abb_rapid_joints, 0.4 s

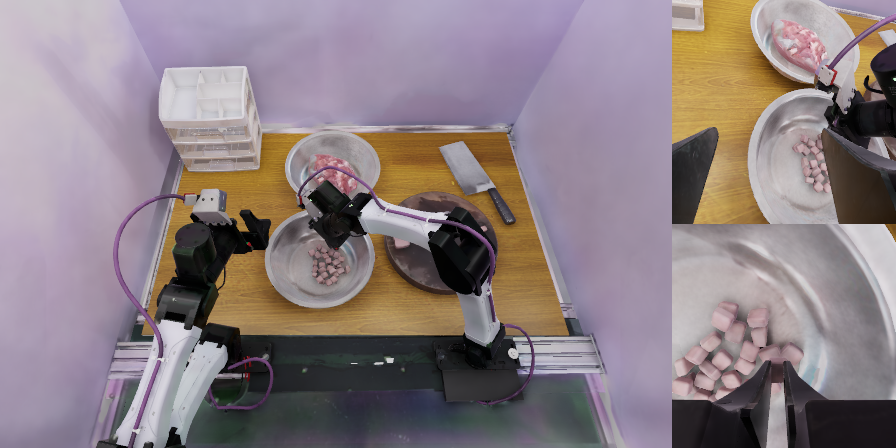R joints 50 118 88 -33 0 -1, 297 55 53, 28 35 -89, 78 -63 0, 9. L joints -11 30 36 -19 4 -17, 251 236 247, 94 -25 -25, -17 -94 30, 86. Camera -169 45 965, 50 -1 -87, -1 -100 0
T_ROB_R: MoveAbsJ [50.1,117.8,87.6,-32.6,0.1,-1.0], vmax, fine, tool0;
T_ROB_R: g_MoveTo 9.2;
T_ROB_L: MoveAbsJ [-11.0,30.2,35.8,-19.4,4.1,-17.1], vmax, fine, tool0;
T_ROB_L: g_MoveTo 85.6;

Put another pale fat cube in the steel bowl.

T_ROB_R: MoveAbsJ [50.0,117.9,88.0,-33.4,-0.5,-1.4], vmax, fine, tool0;
T_ROB_R: g_MoveTo 34.1;
